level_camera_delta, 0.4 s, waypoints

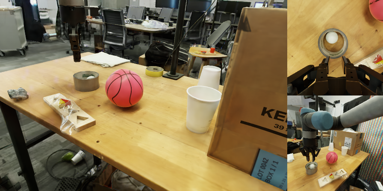R -219 187 664, 0 100 0, 24 0 -97, 26. Camera 312, 3 44 90, 100 -6 0

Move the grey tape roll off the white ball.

R532549475500500500500
